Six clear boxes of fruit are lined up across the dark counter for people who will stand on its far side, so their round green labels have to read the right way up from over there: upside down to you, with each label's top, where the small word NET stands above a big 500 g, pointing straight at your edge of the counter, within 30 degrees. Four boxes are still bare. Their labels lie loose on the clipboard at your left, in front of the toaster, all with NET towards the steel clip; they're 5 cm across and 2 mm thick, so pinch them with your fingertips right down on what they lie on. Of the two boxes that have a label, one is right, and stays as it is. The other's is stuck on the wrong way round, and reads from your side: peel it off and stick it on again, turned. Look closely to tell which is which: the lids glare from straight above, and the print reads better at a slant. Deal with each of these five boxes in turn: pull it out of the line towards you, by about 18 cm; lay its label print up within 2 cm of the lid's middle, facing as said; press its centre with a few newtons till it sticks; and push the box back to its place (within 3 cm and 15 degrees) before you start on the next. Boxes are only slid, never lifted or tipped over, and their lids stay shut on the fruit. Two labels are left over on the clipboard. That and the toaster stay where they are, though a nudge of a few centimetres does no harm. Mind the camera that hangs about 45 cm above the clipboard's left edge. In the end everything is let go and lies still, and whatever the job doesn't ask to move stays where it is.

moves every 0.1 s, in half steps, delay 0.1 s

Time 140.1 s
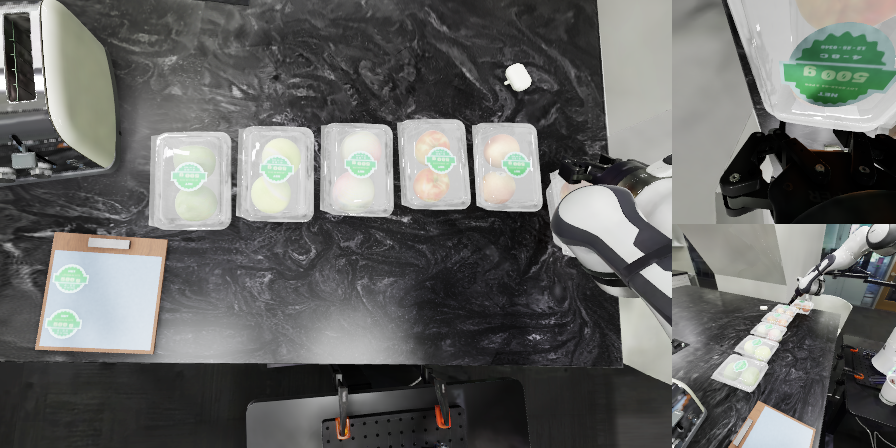C581 R641663304515581557402519500068e590551185

R478508406491498501500
R477508419491498501500
R480508428492498499500
R481508437494498500500
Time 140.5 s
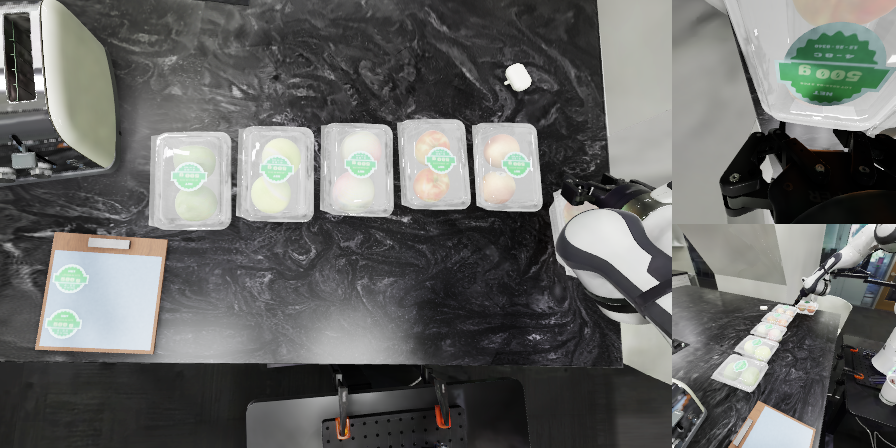C581 R641663295515581556402519500068e592547179

R482508442494498500500
R483508444493498502500
R485508445493498502500
R485508445494498500500
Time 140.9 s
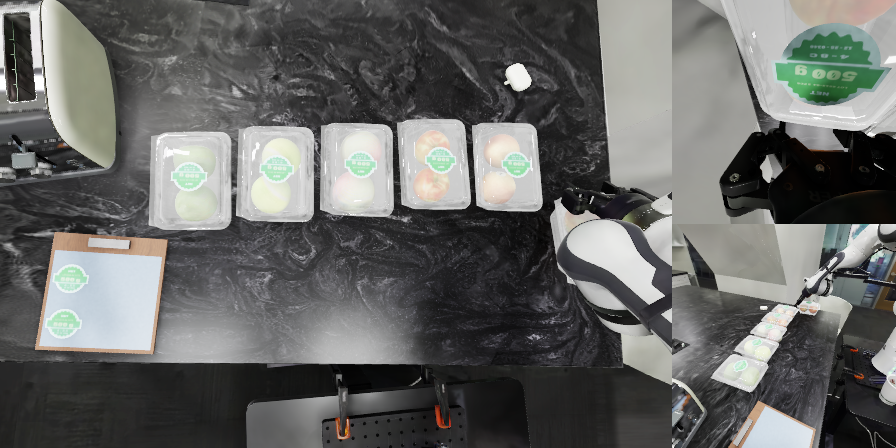C581 R641663291515581557402518499068e593546176

R485508449494498500500
R484508458492498499500
R483508461492498499500
R483508466492498499500
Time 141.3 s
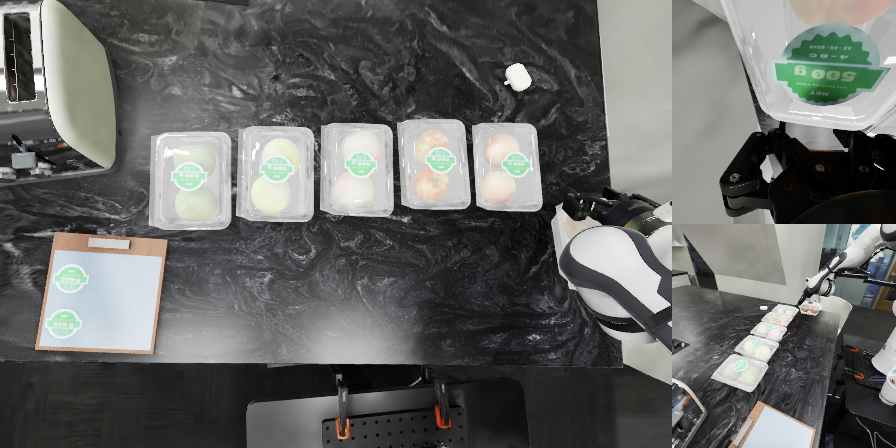C581 R641663289515581557402518499068e593545174

R483508466494500500500
R484508468494500500500
R485508471494500500500
R491506477
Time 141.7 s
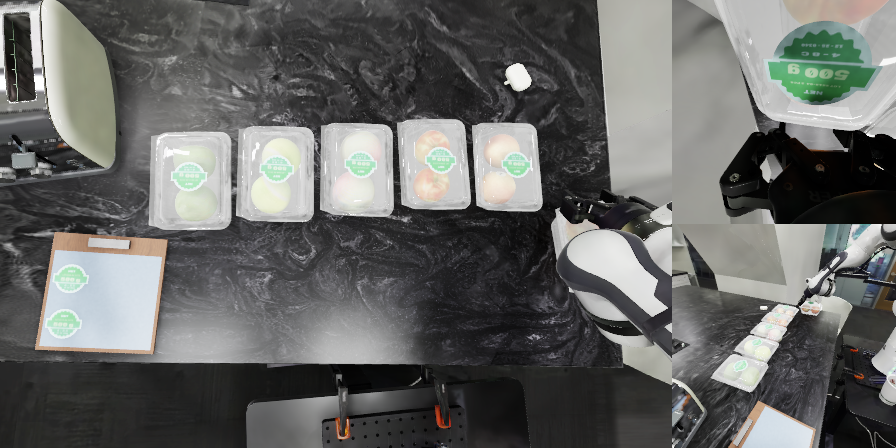C581 R640663287515582556402519498068e592545174

R497504486
R501502492
hold
hold
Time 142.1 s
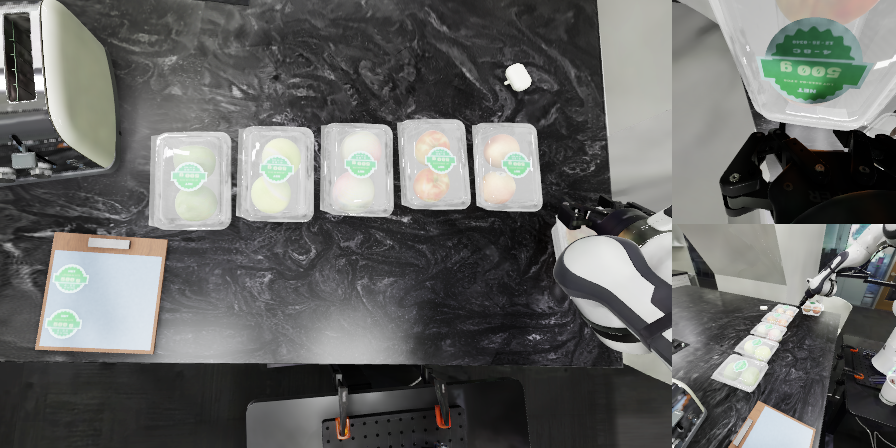C581 R639664285515582555402519498068e591543173

hold
hold
R499502504
R499502504
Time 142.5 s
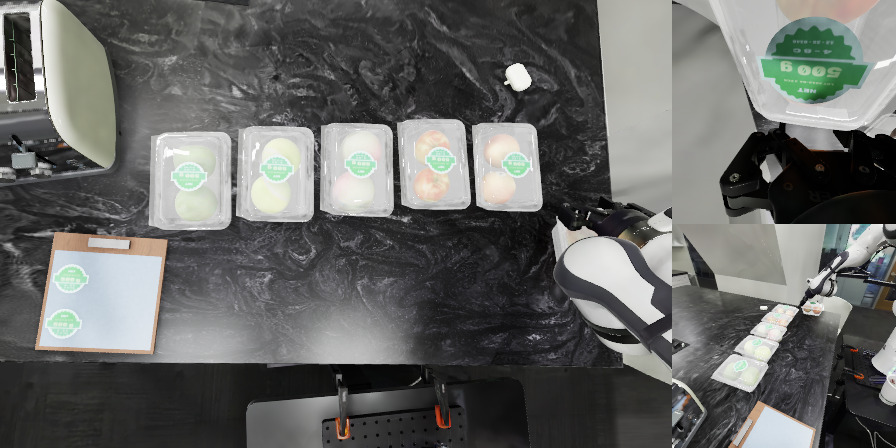C581 R639664284515583554402519499068e591543173

R499500504
R499500504
R499500504
R500500504
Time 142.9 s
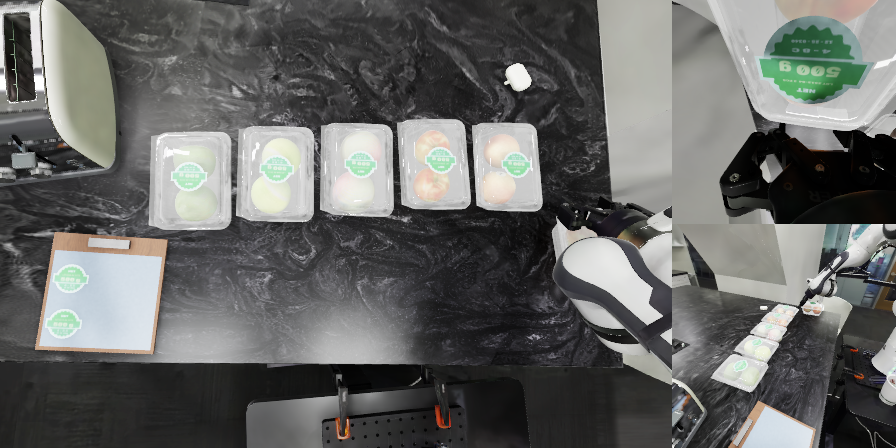C581 R639664284515583554402519499068e591543173

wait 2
R501498503
R501498503
R501498503
R503498503
R502474507498498499500
R500448511499496497500
R500438511491482490500
R500436506484472485500
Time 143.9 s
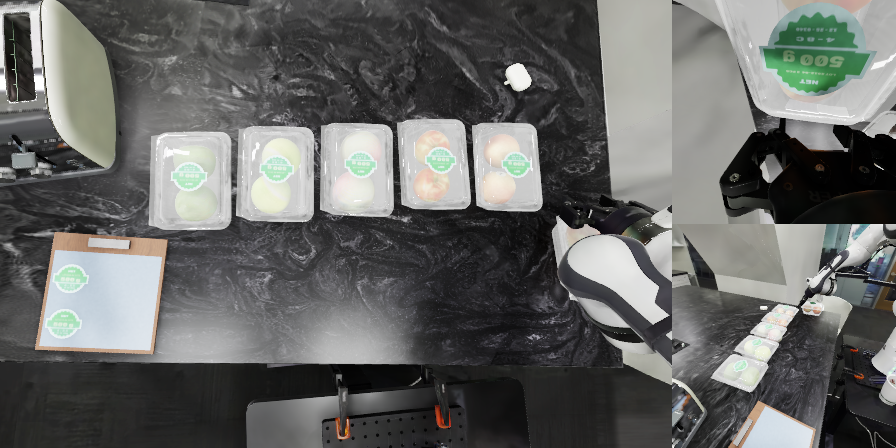C581 R639662285514584553402519497068e590542173

R498442499479462481500
R500448496478458479500
R502456490476454478500
R503462486476452478500
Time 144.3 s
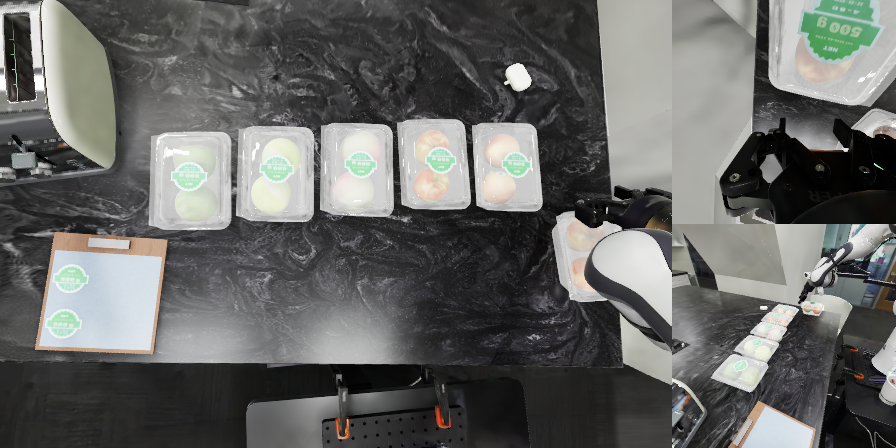C581 R639654285512588546406524478068e585538170

R505468481477450481500
R505474474479450483500
R508484469479448483500
R508490467480448486500
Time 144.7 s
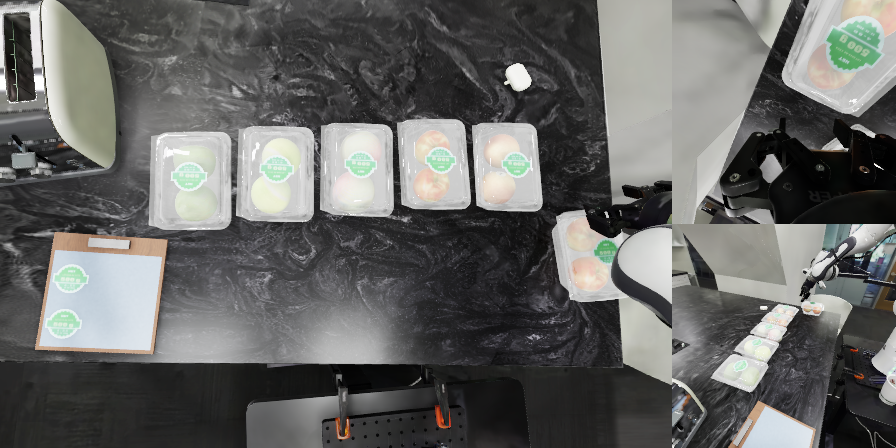C581 R640650281510592537416528454068e583536168

R506494468481446488500
R503496469481446488500
R502496471482444491500
R501498470482444491500
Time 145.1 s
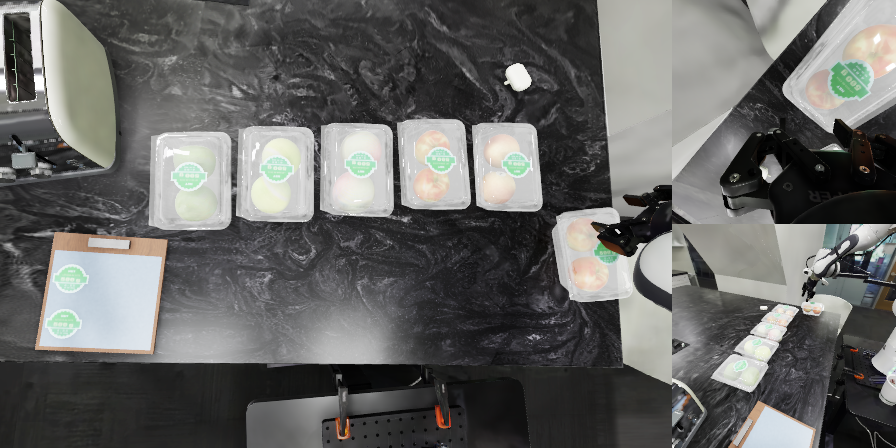C581 R641650275508596527431525432068e583535167

R500496472483444494500
R502496473483444494500
R501496475484444496500
R501496475484444498500
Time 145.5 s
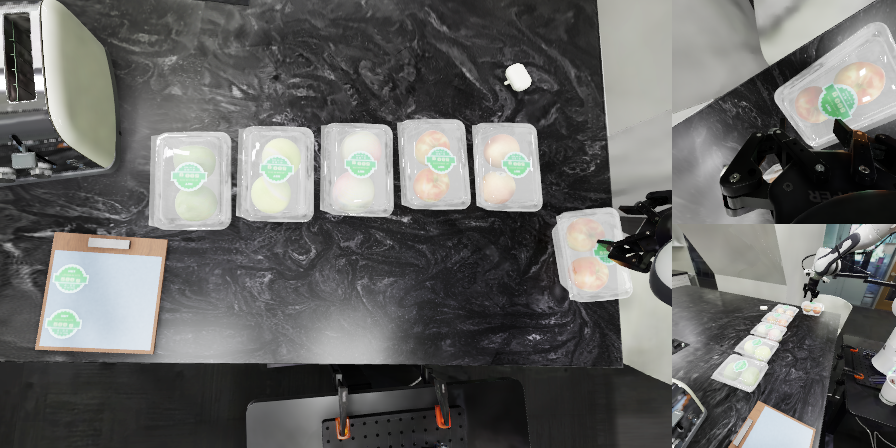C581 R642650269506598517452518414068e583535166

R500498477485442499500
R502500477487442501500
R499500491493458502500
R498504495494460504500
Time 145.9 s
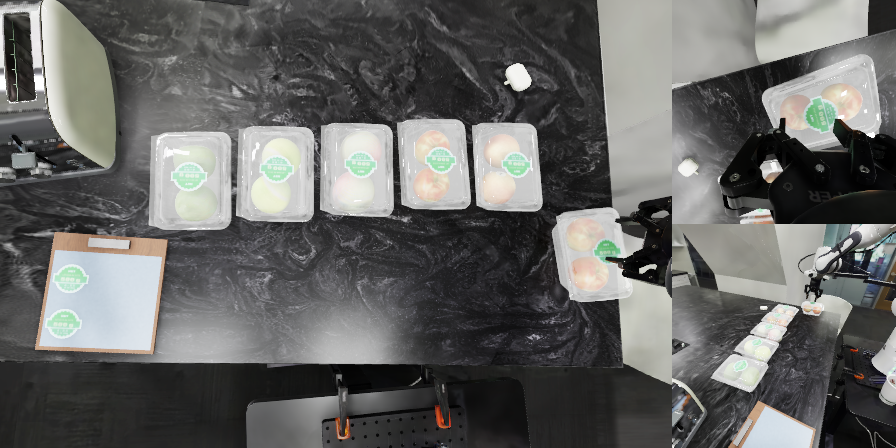C581 R643651263504600508475509404068e584535165

R496508499494462504500
R496510499494462504500
R497508507498470506500
R498510510500472506500
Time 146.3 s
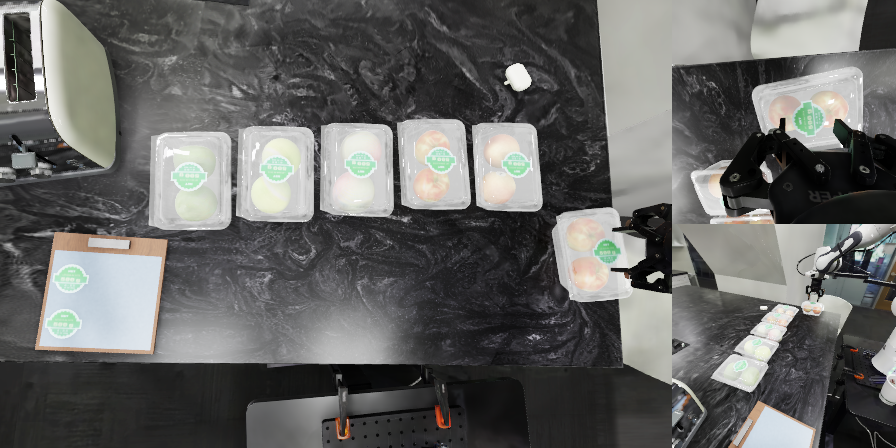C581 R643651259503600502490502401068e584535164

R498512512500470506500
R498516510497468507500
R498516510497468507500
R496514516500474506500
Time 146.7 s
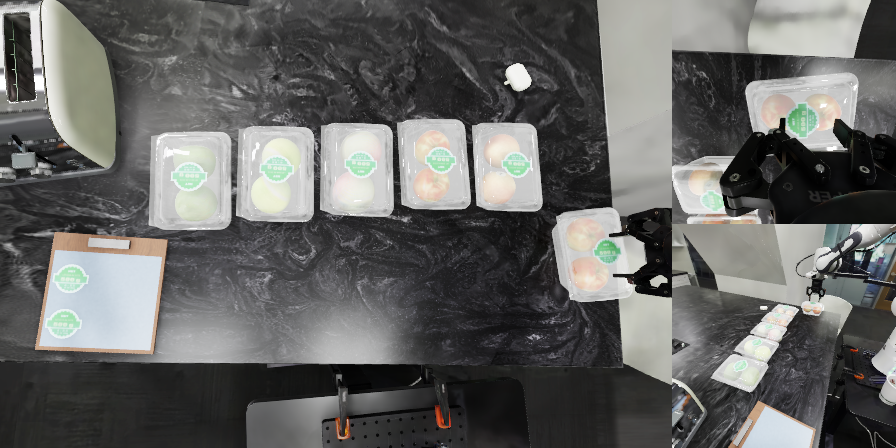C581 R643652256503600498501498400068e585535165

R497510520503482508500
R495506524506488507500
R495504524506490507500
R495504524506490507500
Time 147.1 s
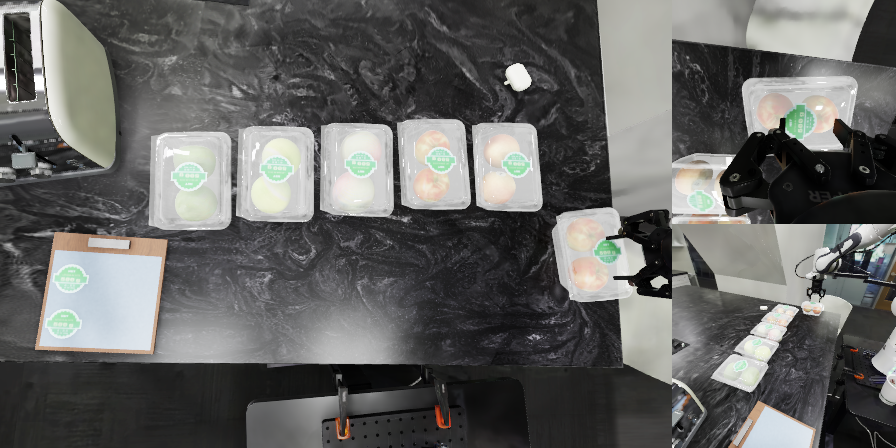C581 R644653256502600496507496400068e586536165

R495504524506490507500
R497506520507494505500
R497506514505496504500
R496504509
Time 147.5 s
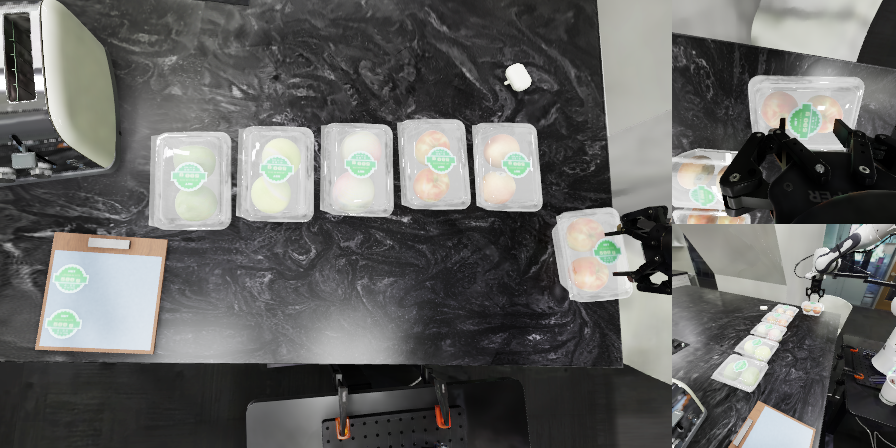C581 R643653258501600498510498401068e588537165

R497502507
R498498506
R499498504
hold
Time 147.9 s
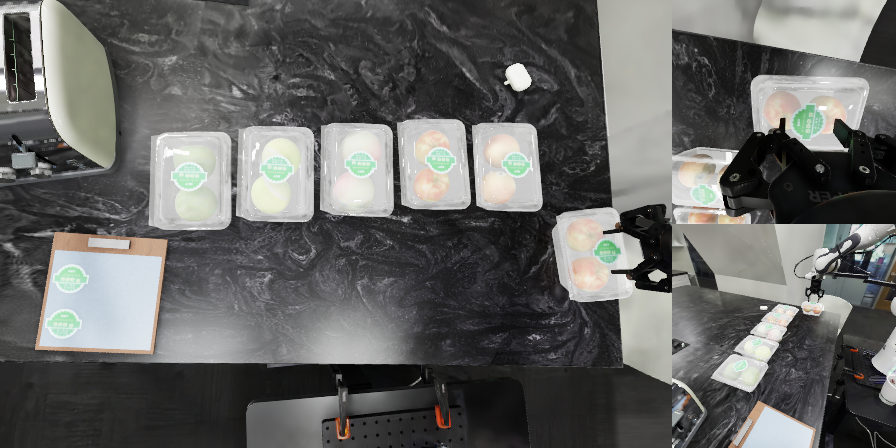C581 R643654259500600498511498401068e589537165

hold
hold
hold
hold
hold
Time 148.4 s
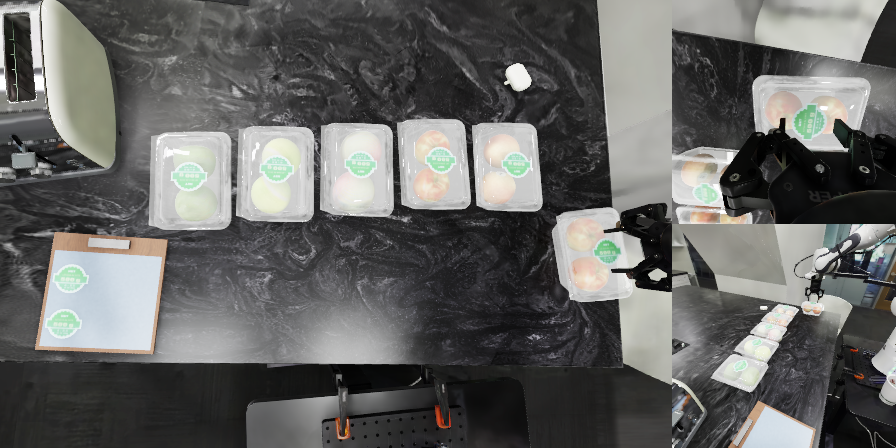C581 R643654259500600499511499401068e589537165

R500502500500506500500
R503504503500510500500
R503510503498510499500
R505516504498510499500
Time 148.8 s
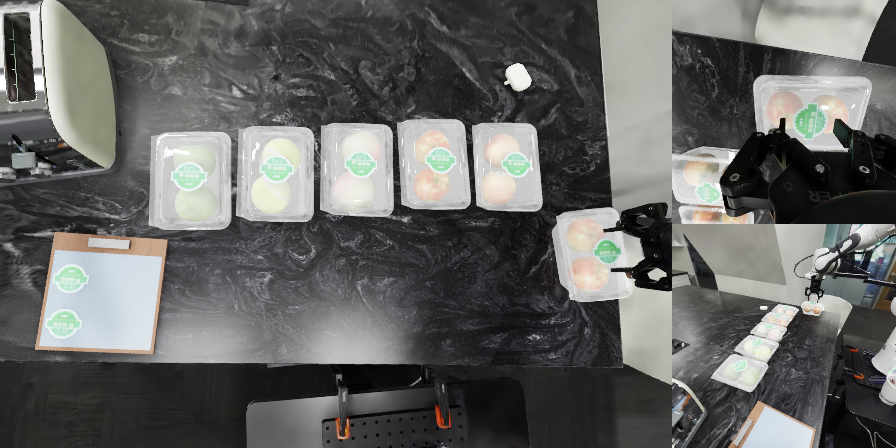C581 R643654259499600500510500400068e589537165

R503516503498508499500
R505520504499506497500
R505522504499506497500
R503518503499504497500
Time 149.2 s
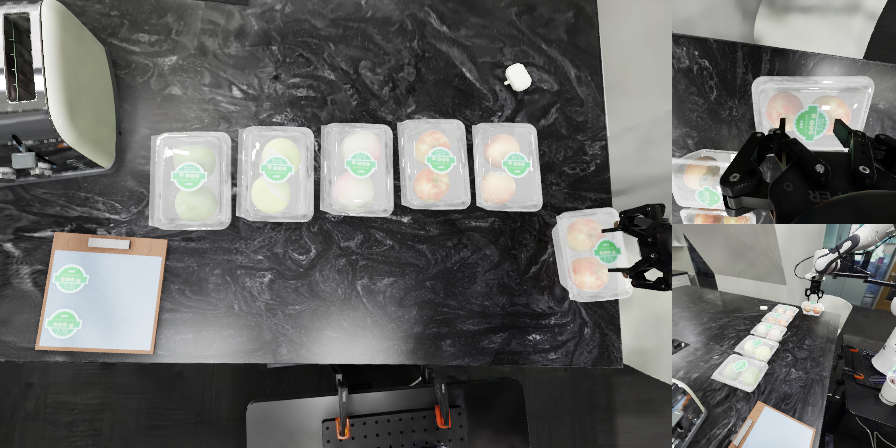C581 R643655259498600500508500400068e589538165

R504520501497504497500
R500500500500500500500
hold
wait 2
R500502500500500500460
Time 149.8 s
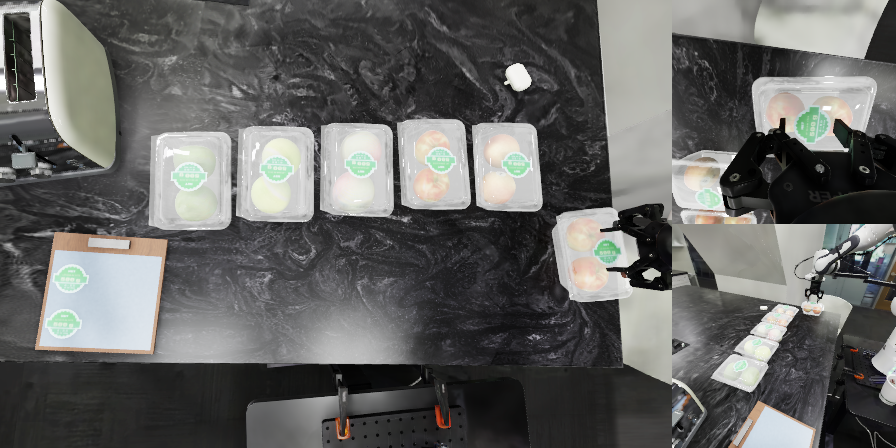C581 R643656260498600500508500400068e590538165

R500502500500500500460
R498504499500500500460
R497508497499500502460
R496510499499500502460
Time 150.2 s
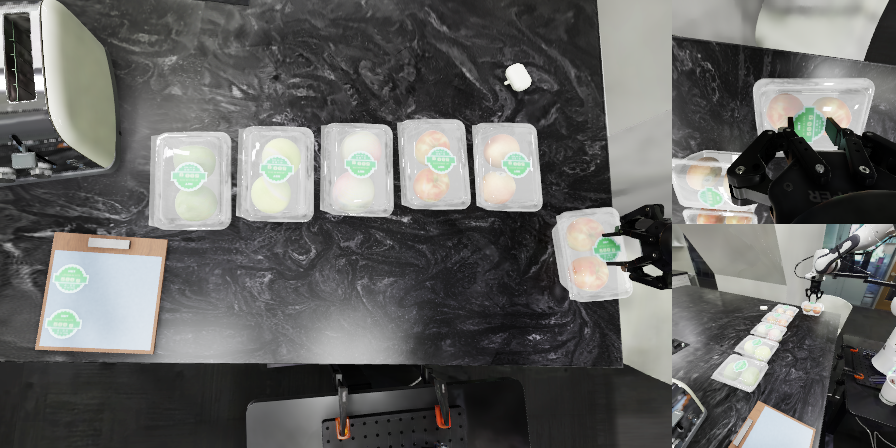C581 R644655260499600501508501400049e589538165

R496510499499500502460
R496510499497500501460
R496510499
R496510499
R496510499
R498498499496500499490
R501486498
R495476496
R488466493
R488466493494544498490
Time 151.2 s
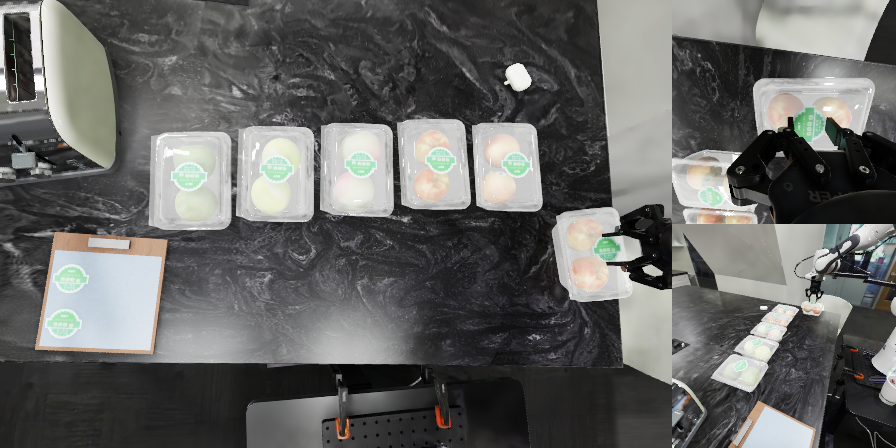C581 R644655260498600501508501400049e589538165

R490468492494590498490
R495468490493624497490
R498470489493640495490
R501470487493648495490
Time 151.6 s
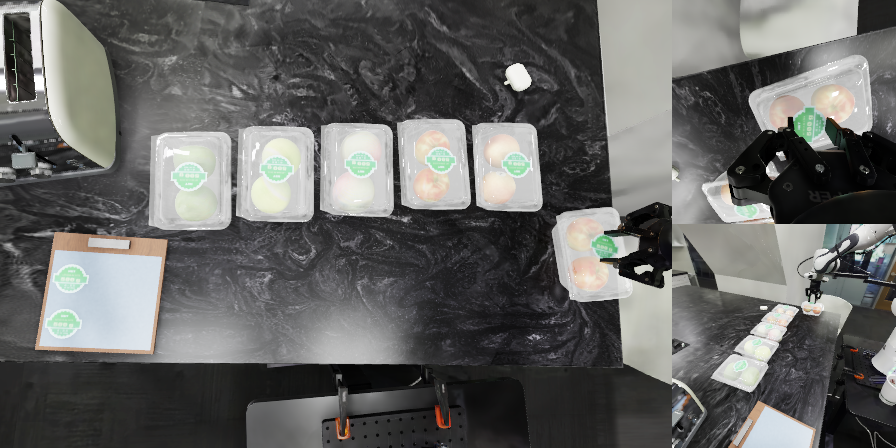C581 R643654260497600501467500406049e588538167

R500470489495652496490
R502470490495652496490
R502470490496652494490
R501472492496652494490
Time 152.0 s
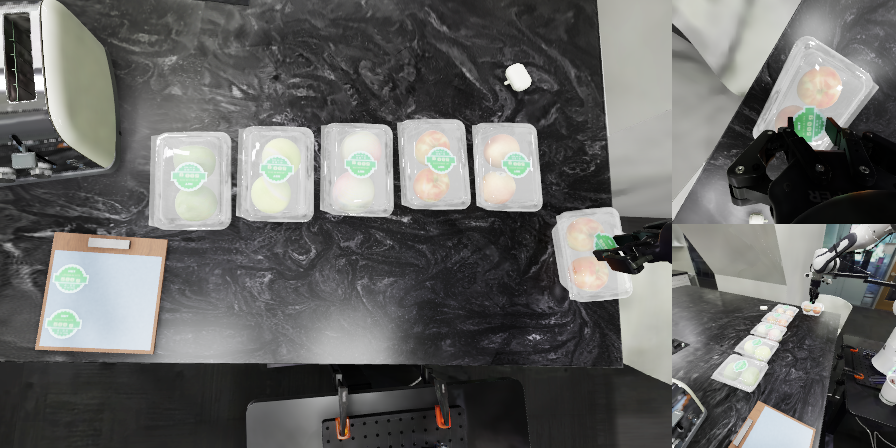C581 R642654259496600500411497455049e585537169

R500472494498654495490
R500472494498654495490
R501474492498654495490
R499474491498654495490
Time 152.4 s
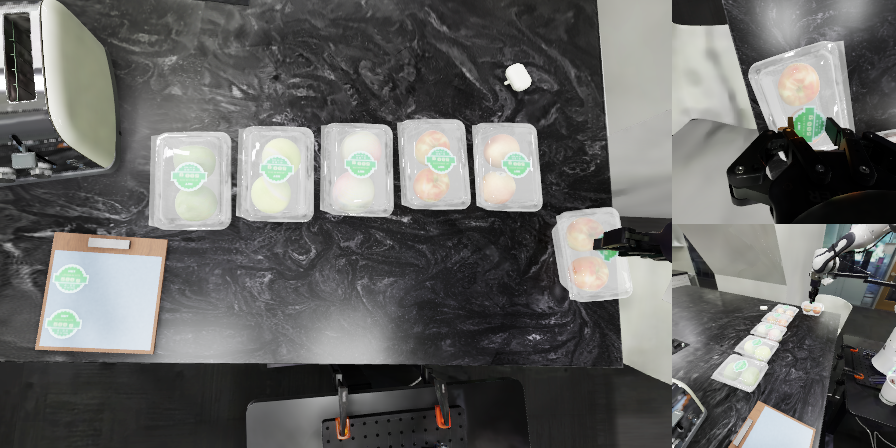C581 R642654259496600500405497531049e582536171

R498474493498654495490
R497474492498652495490
R497474492498652495490
R497480492498608495490
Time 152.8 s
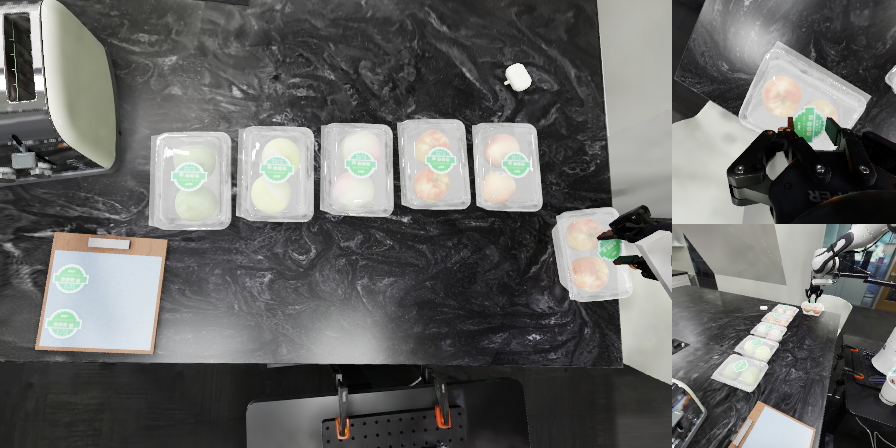C581 R642654259498600501454498589049e580536172

R497486492500564496490
R497492492500532496490
R497494492500518496490
R498490493499510497490
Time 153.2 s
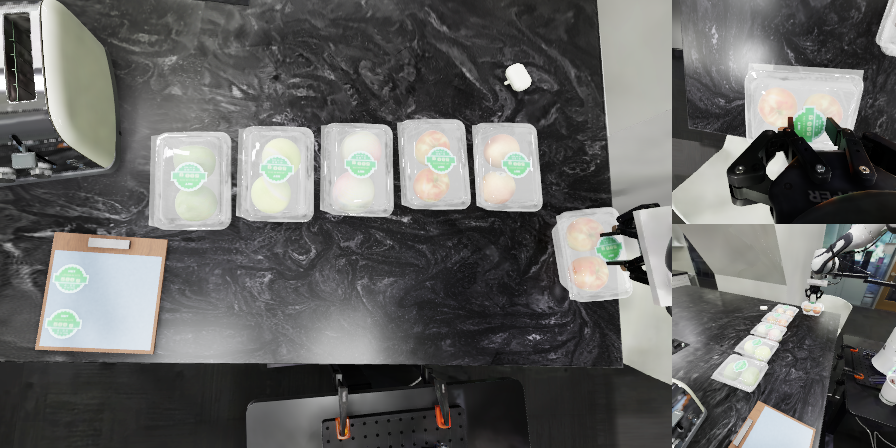C581 R642655259499600501486499599049e579536173

R498488493499508497490
R497488492499506497490
R497488492499506497490
R497488492
R497488492
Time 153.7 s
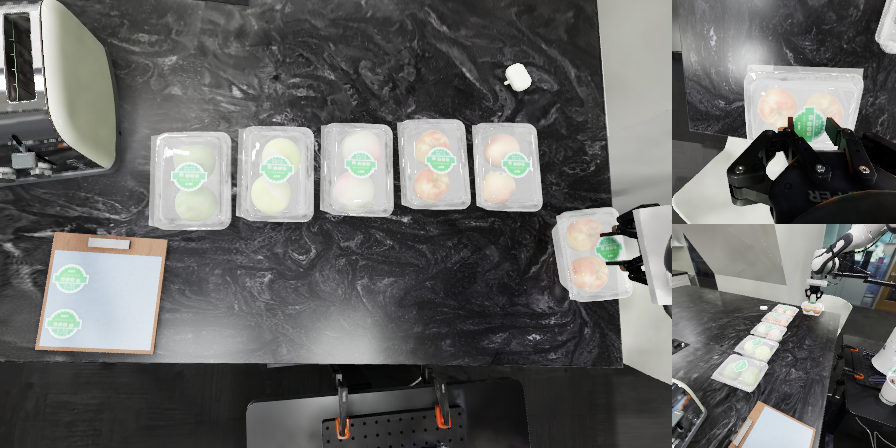C581 R642655259499600501488499599049e579536173

R497488492
R497488492
R498488495
R501490498
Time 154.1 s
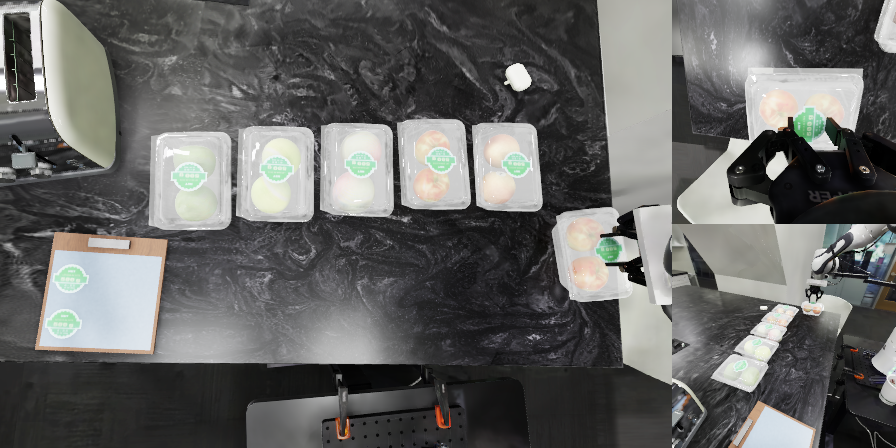C581 R641654258499600501491499600049e578535173

R503494499
hold
hold
hold
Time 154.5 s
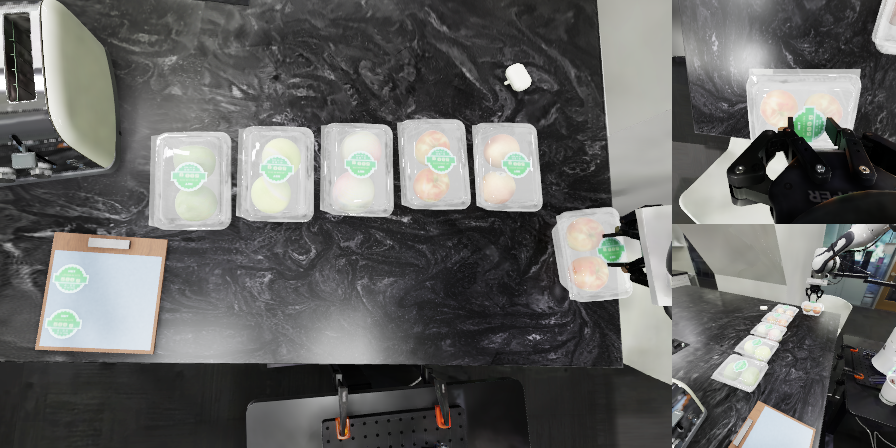C581 R641653258500600501491499600049e577535172

hold
hold
hold
hold
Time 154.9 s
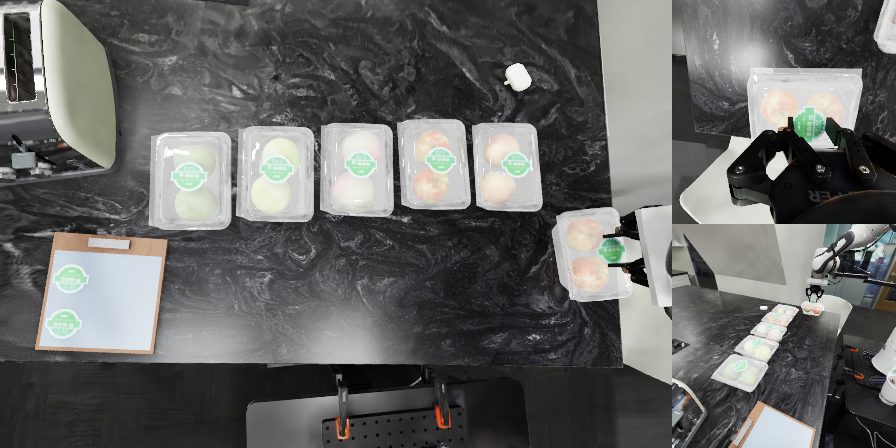C581 R641653258500600501490499600049e577535172

R498504495
R497506490
R497512492
R498516493
R499512497
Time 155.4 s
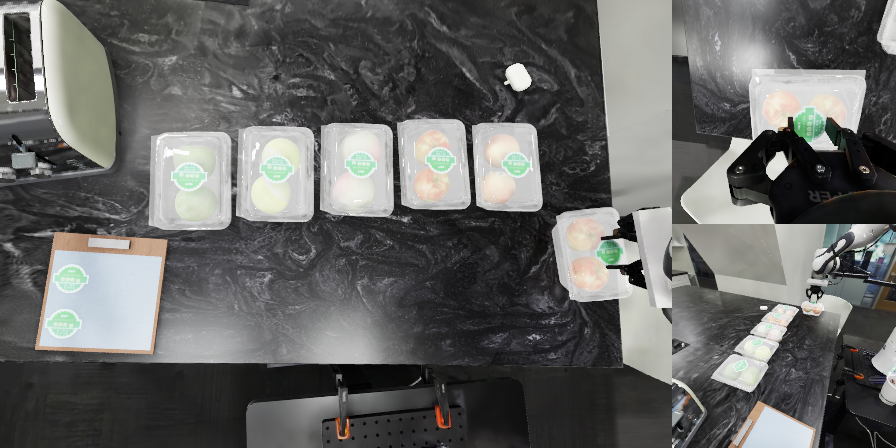C581 R641654257500600500491500600049e577535172

R502514501
R503518503
R504518506
R504522506
R504528506
R500500500500500500490
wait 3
R500500500500500500520
